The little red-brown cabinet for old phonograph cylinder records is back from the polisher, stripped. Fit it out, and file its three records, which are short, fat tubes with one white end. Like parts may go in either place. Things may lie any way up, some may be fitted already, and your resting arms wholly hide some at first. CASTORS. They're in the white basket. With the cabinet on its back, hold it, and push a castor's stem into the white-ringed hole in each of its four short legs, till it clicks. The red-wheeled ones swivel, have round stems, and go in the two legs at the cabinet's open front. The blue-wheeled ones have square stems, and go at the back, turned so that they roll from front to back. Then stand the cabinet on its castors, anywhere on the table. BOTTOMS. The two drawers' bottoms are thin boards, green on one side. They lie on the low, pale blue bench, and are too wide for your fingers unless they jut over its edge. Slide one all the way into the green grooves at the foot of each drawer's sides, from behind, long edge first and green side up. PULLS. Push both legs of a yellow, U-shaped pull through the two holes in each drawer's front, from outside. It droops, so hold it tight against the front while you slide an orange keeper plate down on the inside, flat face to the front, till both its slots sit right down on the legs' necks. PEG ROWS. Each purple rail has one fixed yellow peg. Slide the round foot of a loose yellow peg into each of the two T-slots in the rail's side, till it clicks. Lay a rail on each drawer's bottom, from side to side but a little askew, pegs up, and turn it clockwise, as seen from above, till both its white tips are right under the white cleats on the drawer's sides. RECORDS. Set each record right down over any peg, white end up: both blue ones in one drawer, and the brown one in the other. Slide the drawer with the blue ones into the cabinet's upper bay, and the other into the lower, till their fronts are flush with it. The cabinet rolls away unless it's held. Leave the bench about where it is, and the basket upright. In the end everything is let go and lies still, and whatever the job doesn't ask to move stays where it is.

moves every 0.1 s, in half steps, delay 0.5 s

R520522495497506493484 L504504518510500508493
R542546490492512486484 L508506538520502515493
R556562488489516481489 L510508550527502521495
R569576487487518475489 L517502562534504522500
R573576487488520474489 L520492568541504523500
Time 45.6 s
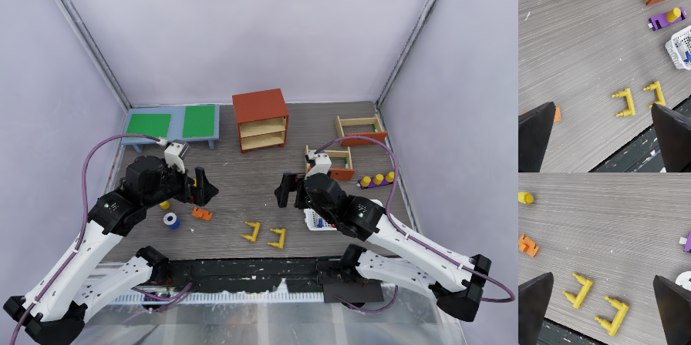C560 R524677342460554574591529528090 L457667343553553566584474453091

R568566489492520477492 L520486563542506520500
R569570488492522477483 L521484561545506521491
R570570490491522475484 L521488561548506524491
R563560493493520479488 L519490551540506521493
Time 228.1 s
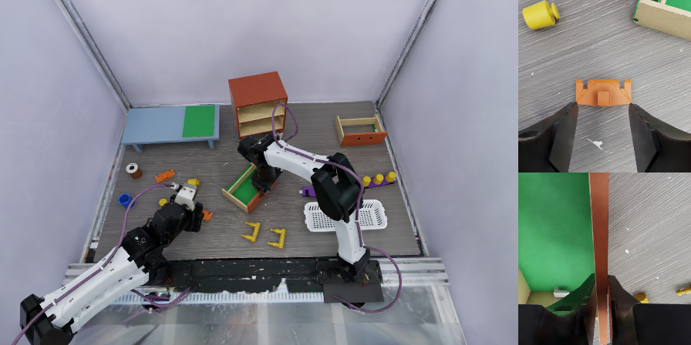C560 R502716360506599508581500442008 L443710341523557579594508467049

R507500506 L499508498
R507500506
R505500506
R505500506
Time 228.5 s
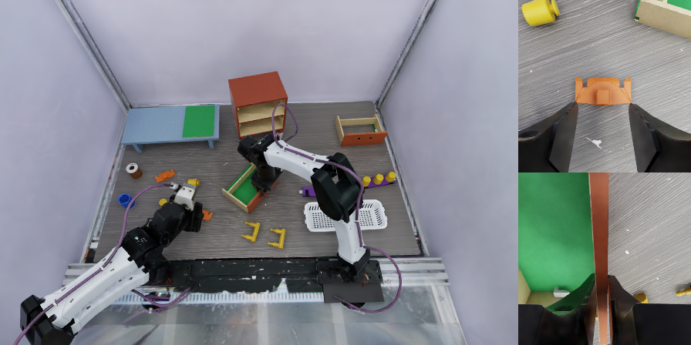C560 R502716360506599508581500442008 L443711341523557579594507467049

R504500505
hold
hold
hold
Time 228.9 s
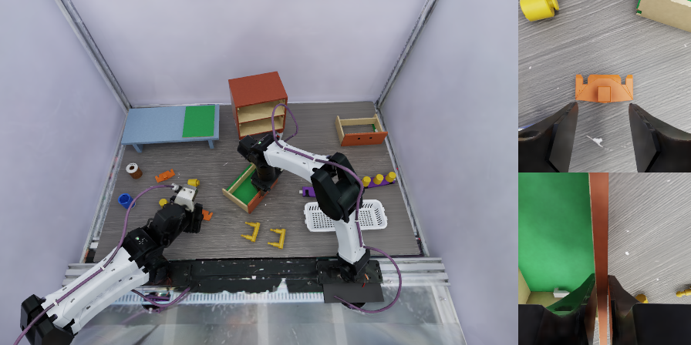C560 R502716360507599509581500442008 L442712340523558578594507467049

R502500499500500500529
R500500500500500500529
R498500496499500503525
R487494486495500509500
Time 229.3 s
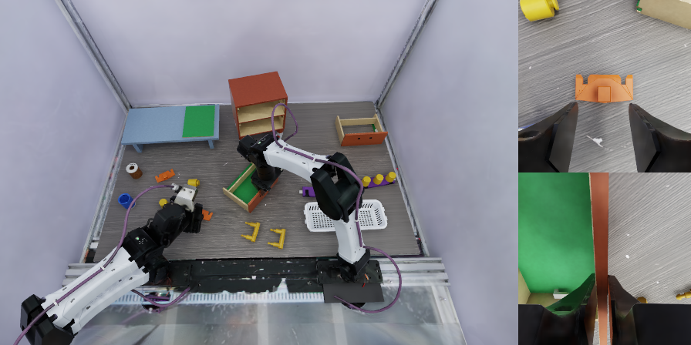C560 R503716361508599510581499442008 L442712340523558578594507467049

R481492482494498511500
R484492483493498510500
R484492485493498510500
R492468482492498506500 L506504508504502498500
R500446480492498501500 L514510516505502498500
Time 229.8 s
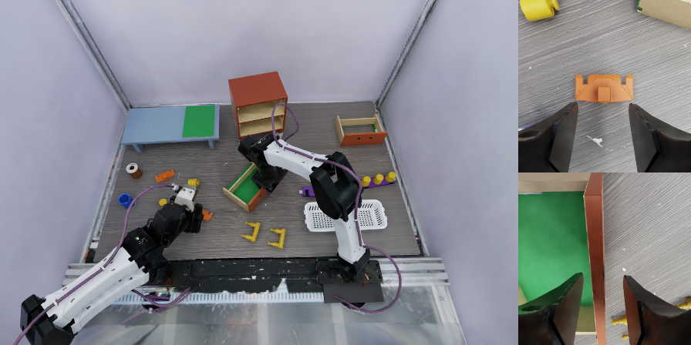C560 R505717363513598513580497441035 L442712340523558578594507467049

R500422489496498502500 L518516525506502495500
R496404500502496504500 L521518532508502494500
R488412499510484507506 L517522532506502495500
R487424495517470508506 L512522532506500495500
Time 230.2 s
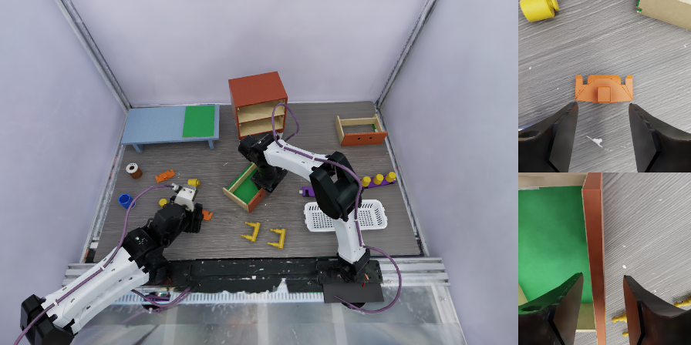C560 R504717362511599511580498441035 L442712340523558578594507467049

R484448485522456510508 L509518525506500495500
R483466481526448510500 L508514518505500496500
R479484483531444510510 L506510513505500496500
R473488494535442510507 L502508510
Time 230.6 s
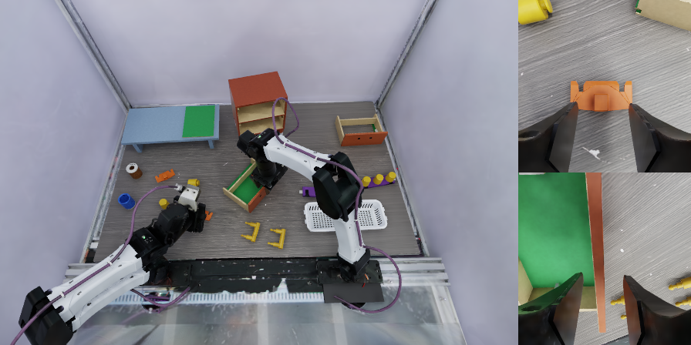C560 R504710362510599509580497441036 L444717343523557579594507467049

R471488498538442511509 L501510508
R472486497541440512500 L498512505502500499500
R475484494540440510506 L497512503500500500500
R475482494541440512500 L496510502498500501500
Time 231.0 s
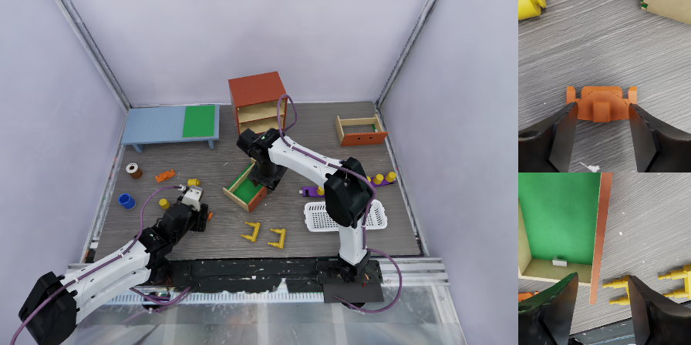C560 R503705358504599516589504455045 L445722345523558578594508467049

R474480496539442513510 L498506501
R473484494538442511508 L498506501
R473482493538442511509 L496504500
R469484490536442512500 L496504500498500501500
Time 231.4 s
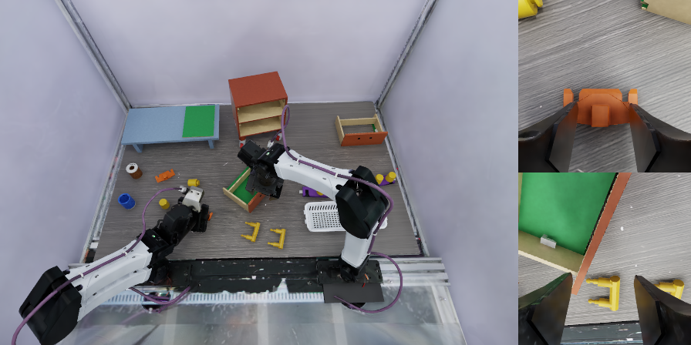C560 R502707353494597525597511480055 L445724345523557579594507467049

R469482485536442512509 L496504500
R467482486535442515507 L496506500
R466482483535442515508 L496504500
R463480482533440516500 L496504500
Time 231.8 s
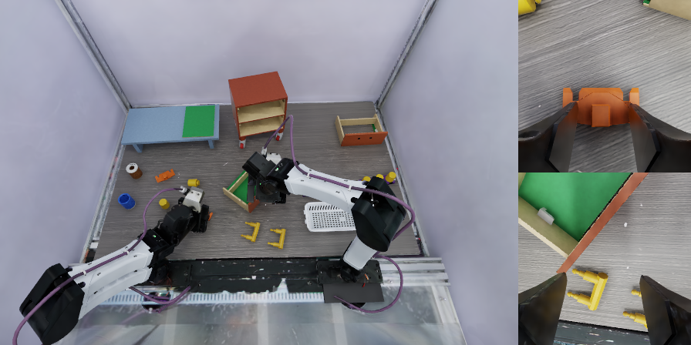C560 R502707349483593533598516508066 L445725345523557579594507467049

R462480480534440517506
R462480480532440518500
R463480477532440518510
R461478478532440518508
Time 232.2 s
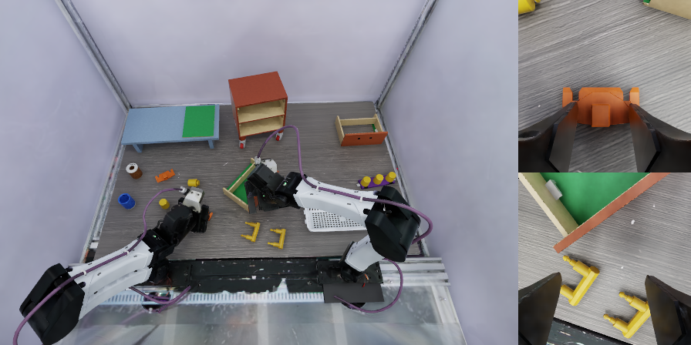C560 R502709344472588538593515534076 L445725345524557579594507467049

R461478476532440518506
R462480473532440518500
R463482473532440518500
R464482470531440519500
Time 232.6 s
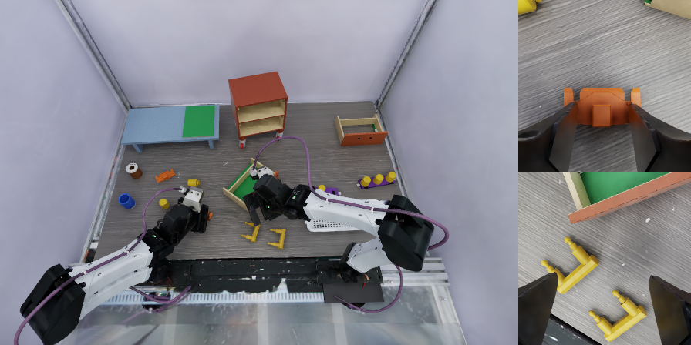C560 R502710340460583537581513557083 L444725345524557578594507467049

R465478481525456517500
R466476483523458518500
R465476485523460516500
R470480483522460514500
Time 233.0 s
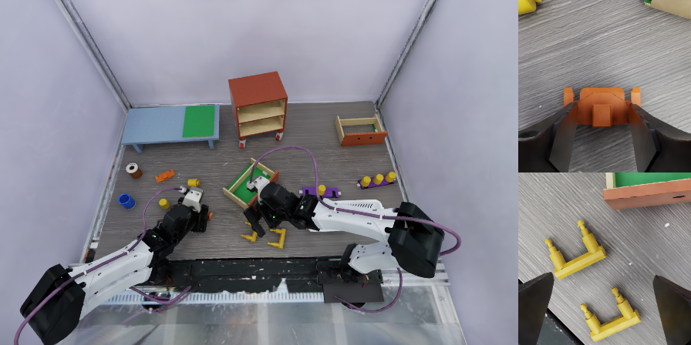C560 R501712335448579533563509577090 L444725345524557578594507466049

R472482482520464515500
R473482484518468516500
R476482485516470515500
R476482485516472515500
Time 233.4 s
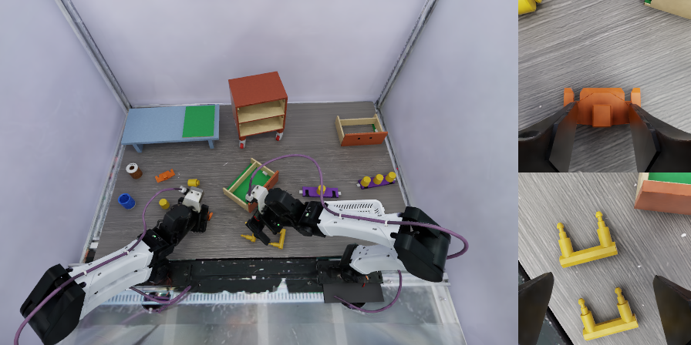C560 R500713331440575528547505588090 L444725345524557578594507466049

R474478490514476516500
R473478494513482514500
R472474497510486513500
R471474500510490513500
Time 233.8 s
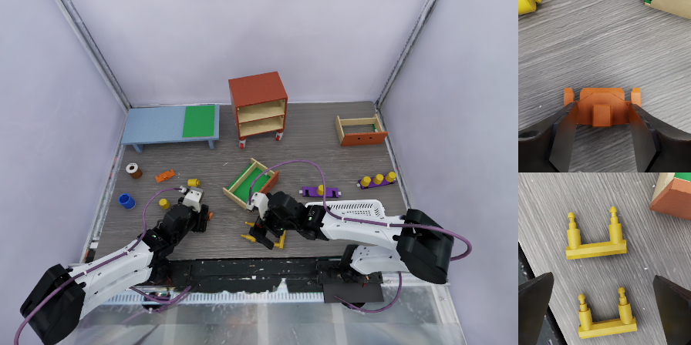C560 R500714328436573523535501594090 L444725345524557578594507466049

R474476501508490514500
R474476501508492514500
R477478502508494512500
R483484501506496508500
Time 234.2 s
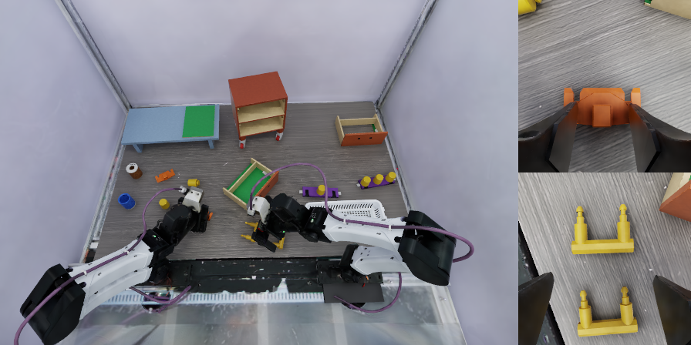C560 R501715327434572520528499596090 L444725345524557578594507466049

R489490500502496505500
R496496502
hold
hold
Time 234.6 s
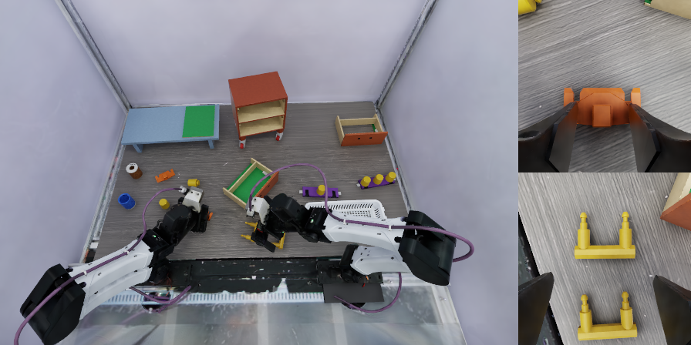C560 R499713327431570520526498597090 L444725345524557578594507466049

R503502503
R503502503
R503502503
hold
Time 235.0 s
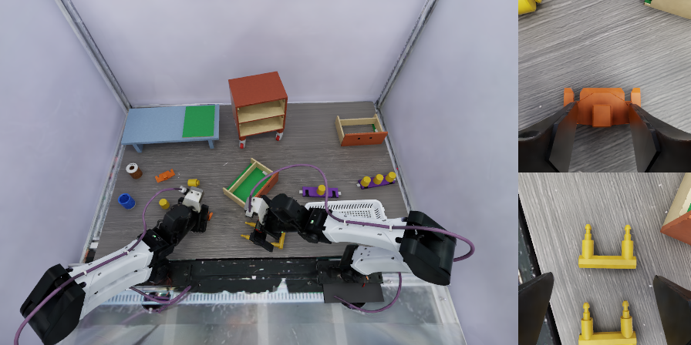C560 R497711326428567519523496597090 L444725345524557578594507466049

R495508509500502500500 L499502498499500503460
R488514517503504501500 L499502498499500503460
R478524519504504505500 L499502498498500501462
R472534517504502505500 L499502498499500503485
R475540513 L499502498499500503485
R479540512501504502500 L499502498499500503485
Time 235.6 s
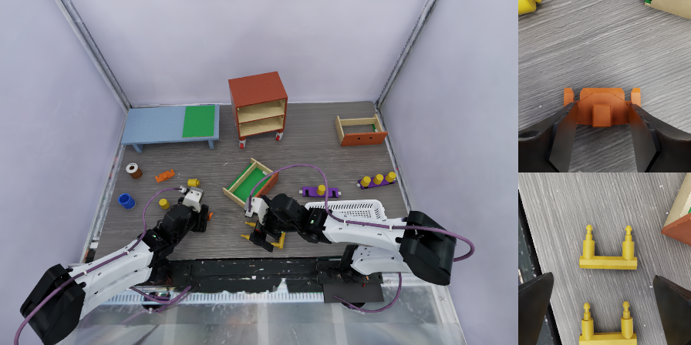C560 R497711326428567519523497597090 L444725345524557578594507466043

R483528512 L499502498
R489526509
R494524505 L497502499
R497526503 L497502499
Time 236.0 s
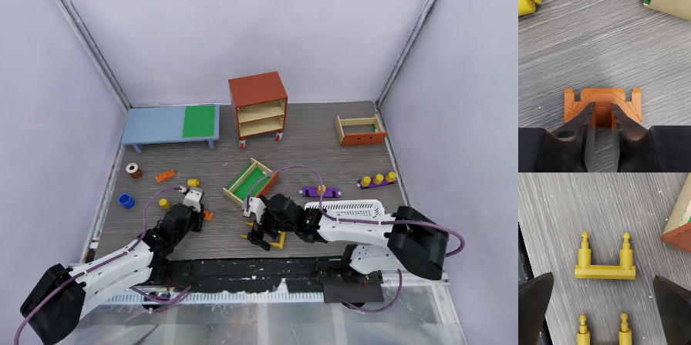C560 R494715328428566520523496597090 L445725345524557578594507466015

R501526502500504496500 L497502499
R503524501
R504526500
R505528498498502495500 L497502499
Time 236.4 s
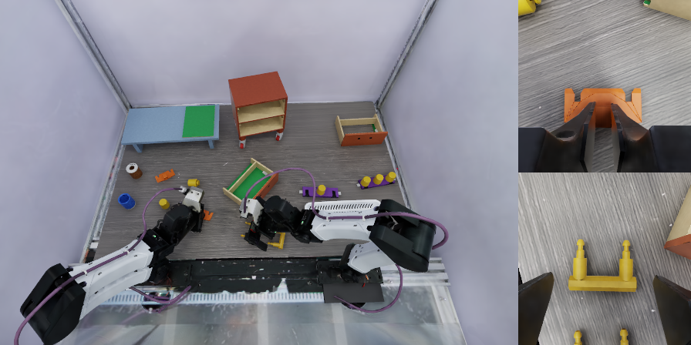C560 R492719329427565520523496597090 L445725345524557579594507466015

R507530497497502493500
R505524498498502495500
R504516500
R504514500
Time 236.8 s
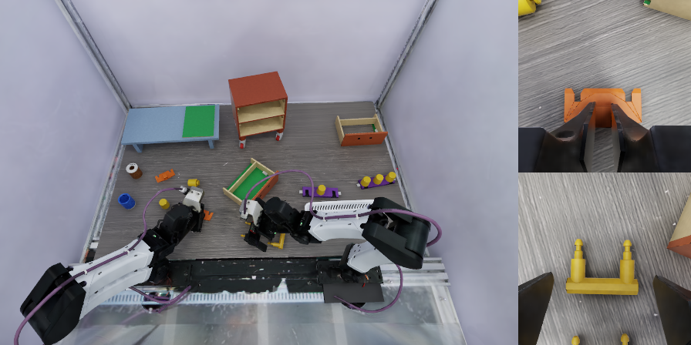C560 R492721329427565520523496597090 L445725345524557579594507466016

R504512500
R504514500
R504514500
R504512500
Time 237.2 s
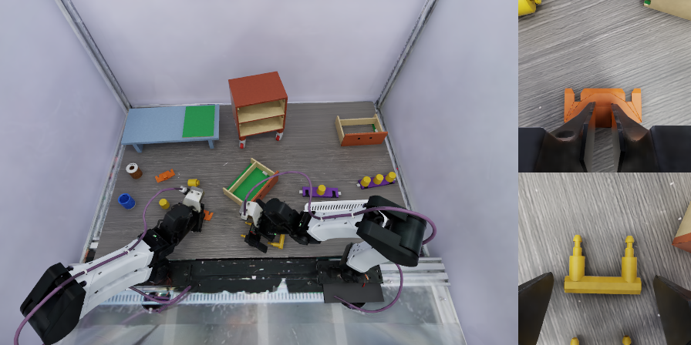C560 R492724329428567519523497597090 L445725345524557579594507466016

R504508500
hold
hold
hold
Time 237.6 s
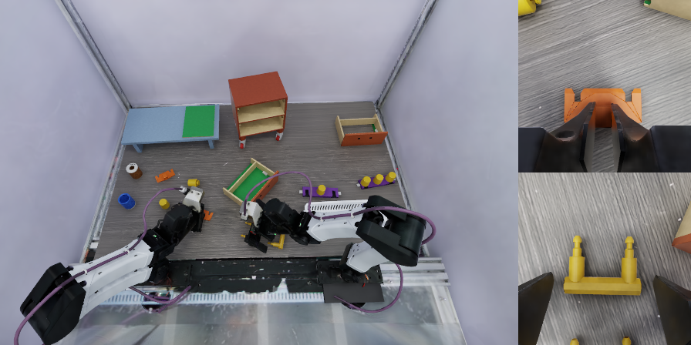C560 R492724329428566519523497597090 L445725345524557579594507467016

R500500500500502500460
R500500500500502500460
R499500498500500500460
R499500498500500500460
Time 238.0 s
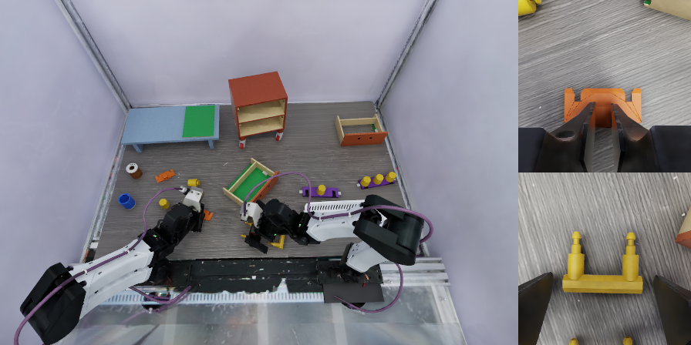C560 R493725329429567519523497597090 L445725345523557579594507467016

R499500498500500500460
R499500498500500500460
R506480495498500496490 L497480493494498501490
R514458492496500491490 L491460484490498502490
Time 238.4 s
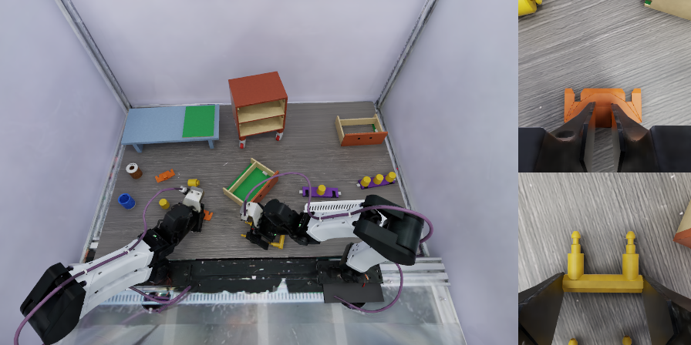C560 R493725329429568520524497597067 L445725345523557579594507467016

R523440507498504495490 L504442489481492497490
R524422524500510500490 L523430498479488488490
R538438551502520504490 L546430519479480477490
R554464566500526500490 L555446525476478471490
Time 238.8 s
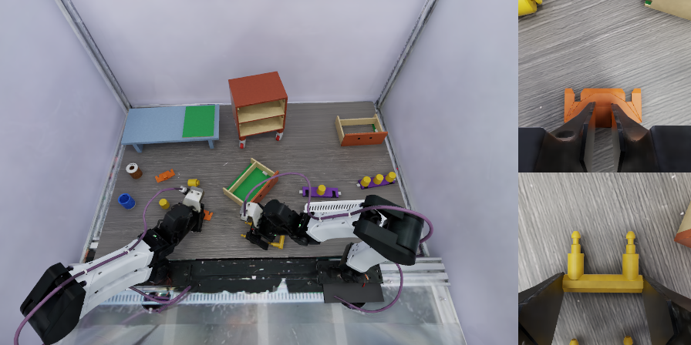C560 R493725329429568520524497597067 L444725345523558578594508467016

R558482566499526498490 L554460528482476469490
R561490562500526500490 L561458532483476466490
R563490561501524502490 L568452535485476463490
R561490558501524502490 L573448539487478462490
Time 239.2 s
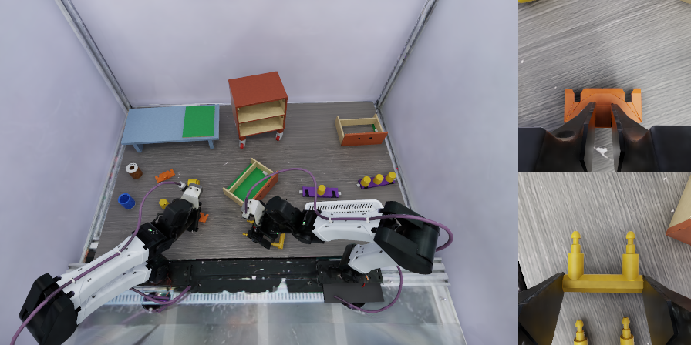C560 R495718329430568521526497596067 L442720343516568572595510470015

R558492555501522502490 L575452539481476463490
R548494548501518502490 L574456537475472463490
R533496540501512502490 L576454538469470461490
R518496536501508502490 L578456537467468462490
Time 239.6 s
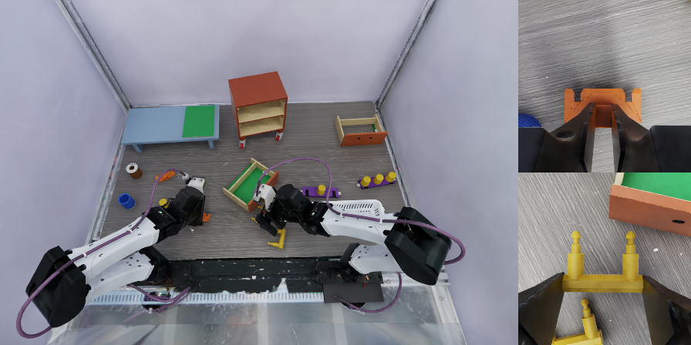C560 R504716340435568533542496591067 L444721343507580559598506480016

R498496529 L577456535466466463490
R484496527 L578458533466466463490
R477488526504496505490 L577458533464464464490
R474476529507496506490 L576458532464464464490
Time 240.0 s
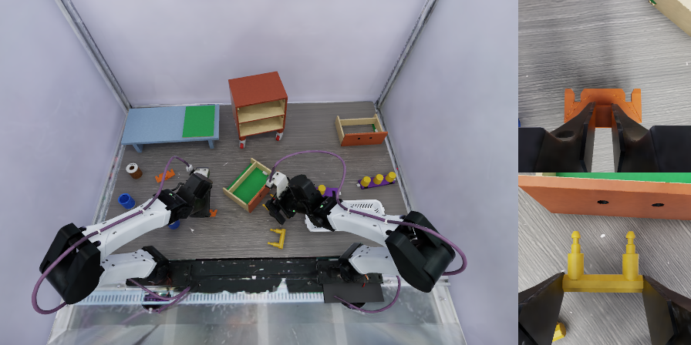C560 R514715349441568544556496582067 L450718346505588547600499492016

R476470529510496507490 L577456533464464464490
R478470525508496507490 L577456533465464466490
R482474519507496506490 L577456533463464466490
R484474518507496506490 L577456533463462466490
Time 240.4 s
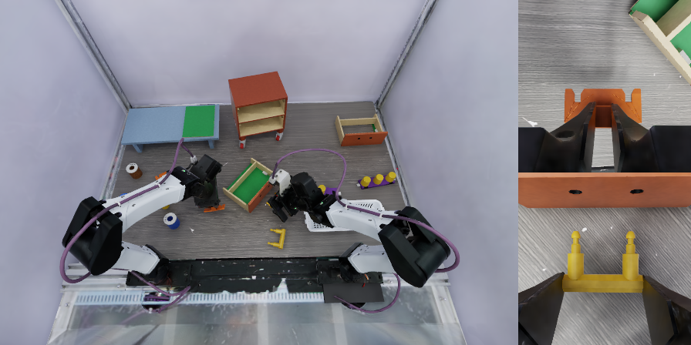C560 R516719352444571544560497580067 L456716350505596529599493508016

R484474518507496506490 L576456532460462465490
R483474516507496506490 L575456530460462465490
R487478515506496504490 L573454531460462465490
R493486508 L574452532459462468490
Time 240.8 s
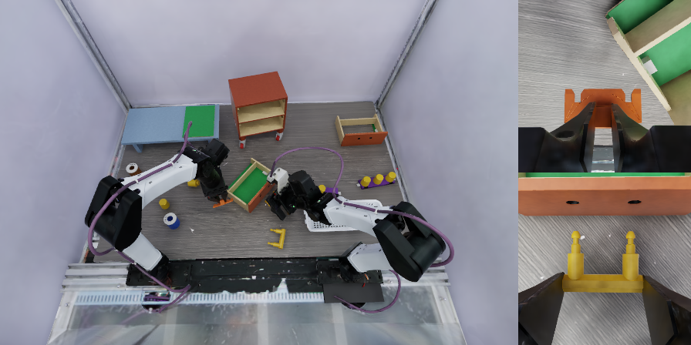C560 R515719353444570544560497580067 L463714354508599511596490526016

R496496502 L574452532459462468490
L574450532457460469490
L571452531457460469490
L571450531457460469490
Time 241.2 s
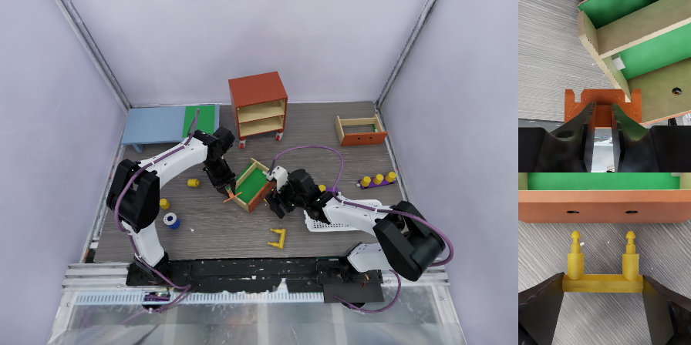C560 R514717355443569545560496580067 L470713358514599492590491543016

L572454542463462466490
L572458548467464467490
L558462540478472471490
L546478530486478473490
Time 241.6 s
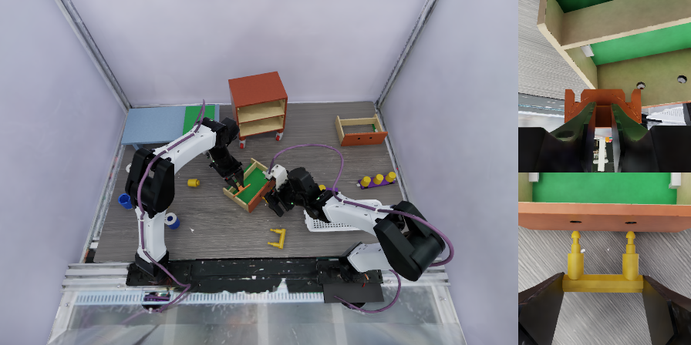C560 R513716355442567545558496581067 L477711362522595476582496558016

L540488519494484476490
L538494520496486477490
L536496521499488478490
L536502517500490480490
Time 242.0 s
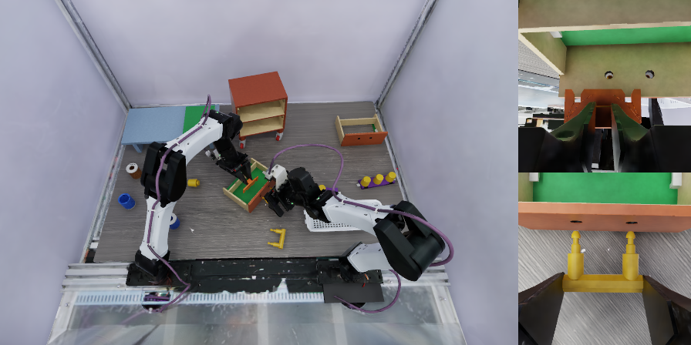C560 R513716355442568545558496581067 L484711367532588464573502569016

L536500512502492479490
L536500508502492479490
L538500507502494479490
L538498507502494479490
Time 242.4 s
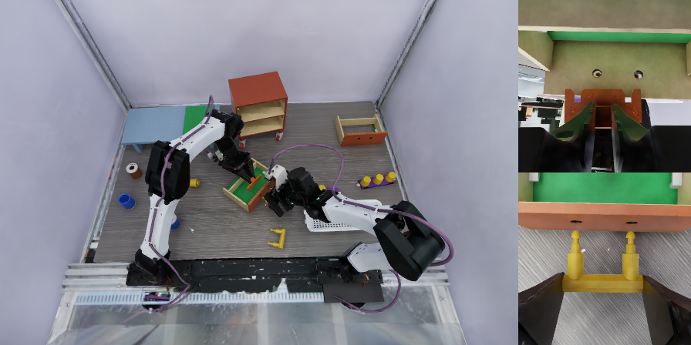C560 R513716355442568545558496581067 L487712368535585461569504572016

L540496506504494479490
L539496504502494479490
L538490507503494481490
L538482511504494479490
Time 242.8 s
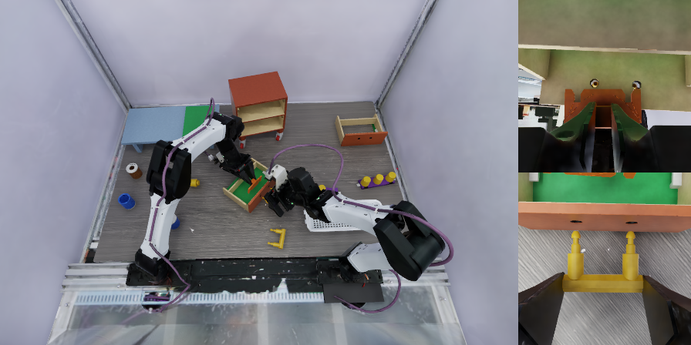C560 R513716355442568545558496581067 L487715368535585461568505573016

L536480512504494479490
L534480511504494479490
L534480511502494479490
L530480508503494481490
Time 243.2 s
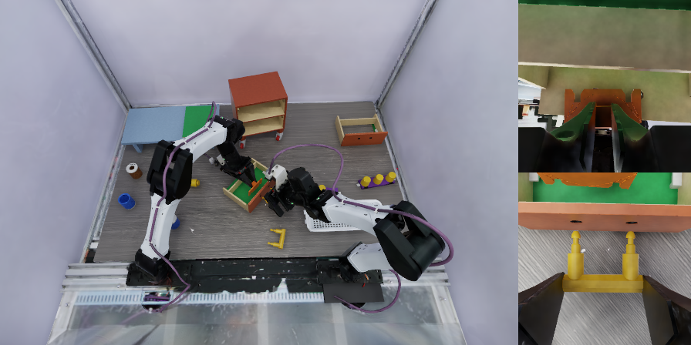C560 R513716355442568545558496581067 L487718367535585460568506573016

L523480507502496486490
L517484503502498490490
L508484503501500493490
L503488501
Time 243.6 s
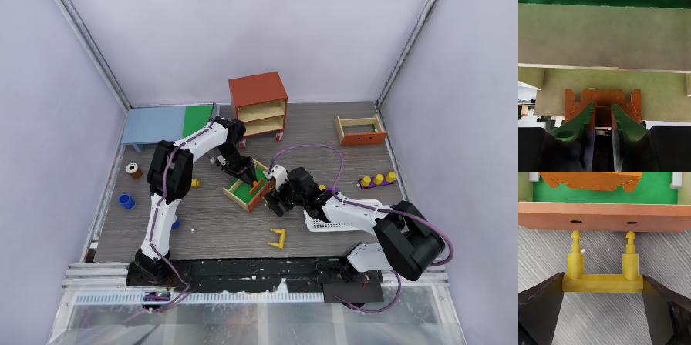C560 R513716355442568545558496581067 L489718367537584461568504573016

L499490503
L499490503
L497492503
L497492503
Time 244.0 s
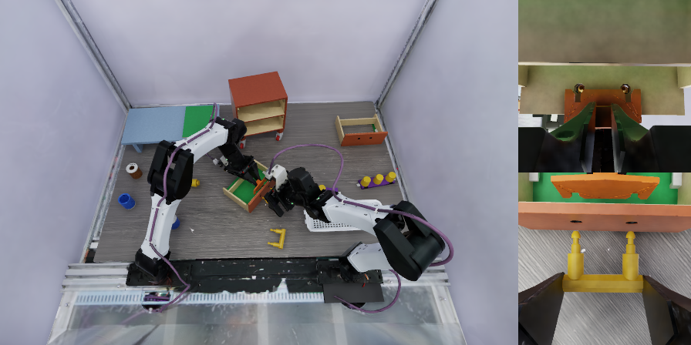C560 R513716355442568545558496581067 L492717368543582462566500575016

L497492503
L498492501
L498492501
L498492501
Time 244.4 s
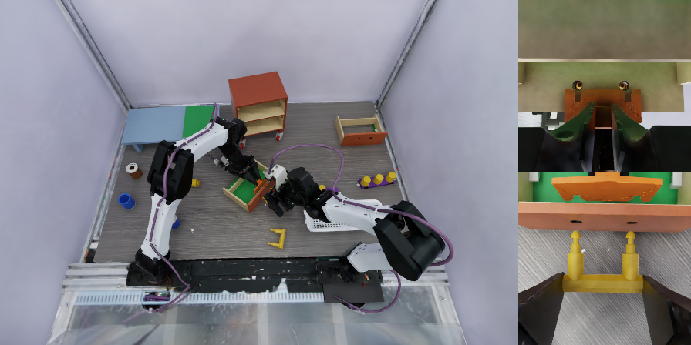C560 R513716355442568545558496581067 L492717368544581462566500575016

L498492501
L498494501
L498496501
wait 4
R497500503 L504502500
R494498507 L507504497
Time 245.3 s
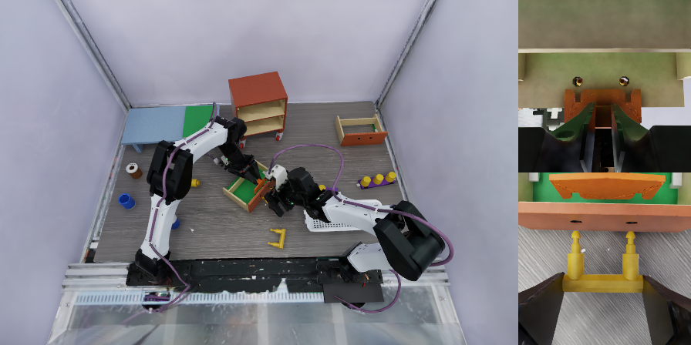C560 R513716355442568545558496581067 L492716368544581462567499575016

R494498507 L508504494
R494494507 L507506490
R495494504 L507506490
R497494503 L504506494
R498492505 L502508495
R497494503 L500512496
R497494503 L500514496
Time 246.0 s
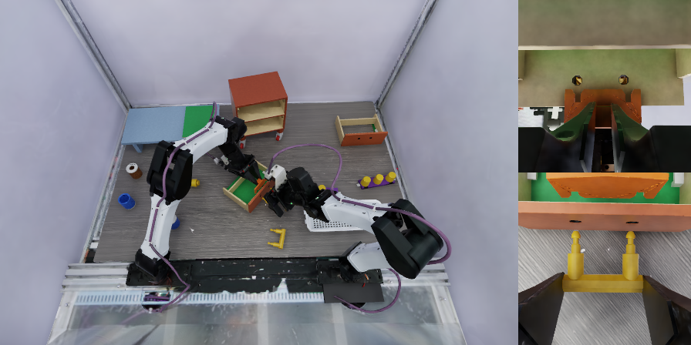C560 R512717355442568544558496581067 L493715368544581462567498574016

R499496503 L500512496
L501510497
L500506500
hold
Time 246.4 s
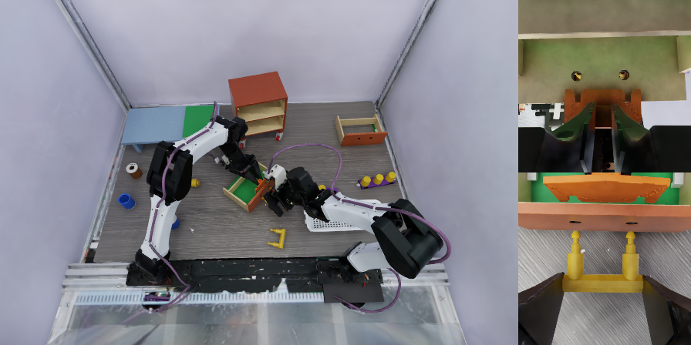C560 R512716356442568545558496581067 L493714367544582463567497574016

hold
hold
hold
hold
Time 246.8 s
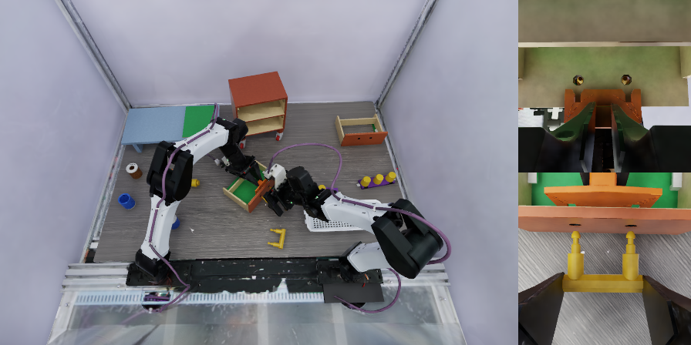C560 R512716356442568545558496581067 L493715367544581462567499574016

R498498501 L501502497
R496496502 L502502495
R496496502 L502502495
hold
L503496501
L503496501
R501504497 L503496501
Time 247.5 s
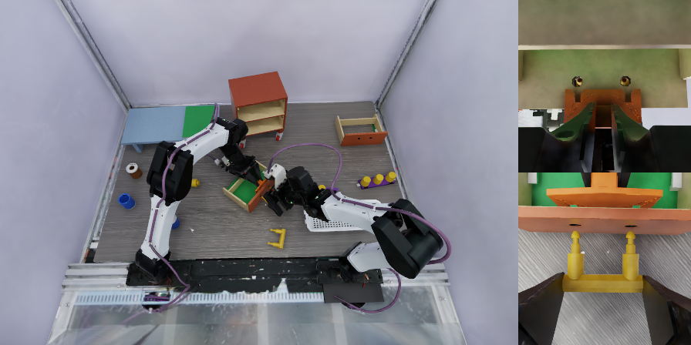C560 R512716356442568545558496581067 L493716367544582462567499575016

L503496501
L501496502
R501502497
hold
hold
hold
hold
R501504497
R503504497
R503504497
R500504496
R501504497
R503504497
R500504496
R500504496
R501504497
R501504497
R501502497
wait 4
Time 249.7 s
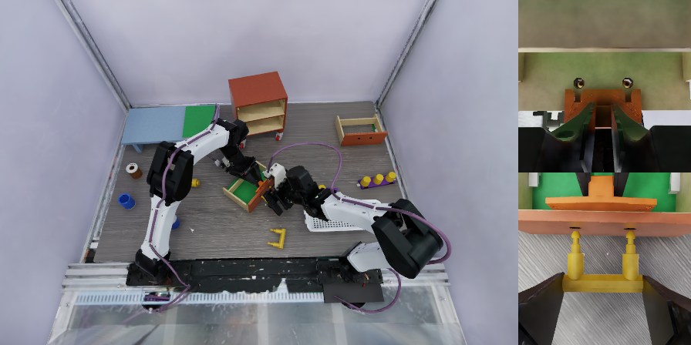C560 R512716356442568545558496581067 L494716366544582462567499575016

R496496502
R495494502
R496494502
R497494503
R497494503
R497494503
R497494503
R498494505
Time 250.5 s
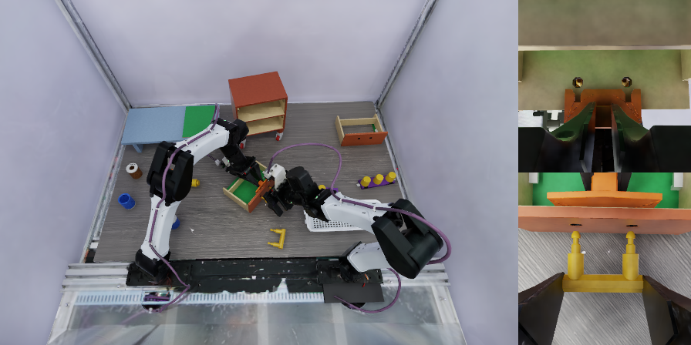C560 R512716356442568544558496581067 L494716367544582462567499575016

R497494503
R497494503
R498494505
R497494503
R497494503
R499496503
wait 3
R499500503
R496498506
R494498507
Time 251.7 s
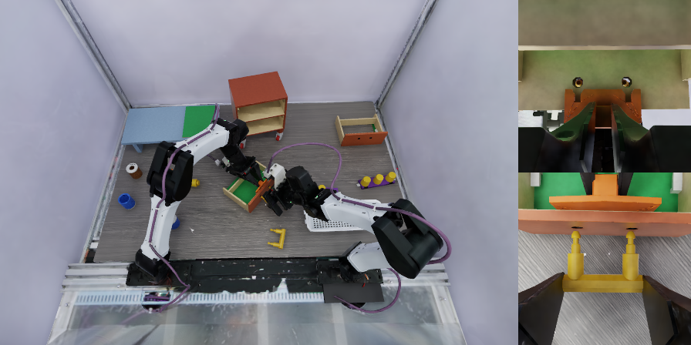C560 R512716356442568545558496581067 L494716367544582462567499575016

R494502507501500502490
R496508506
R494510507498500501490
R494510507
R493506508
R492504506
R493504508
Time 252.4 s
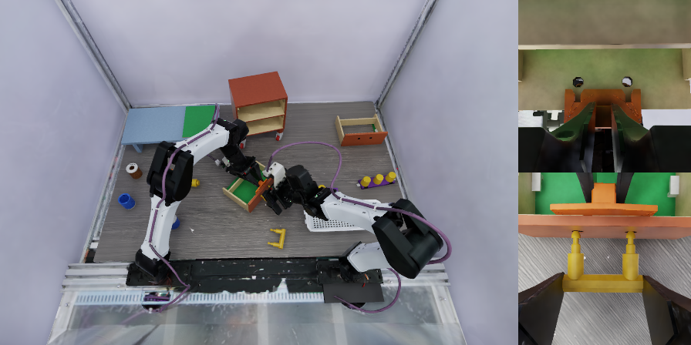C560 R511714357441567545558496581067 L494716367544582462567499575016

R494504505
R494504505
R495504504
R495504504
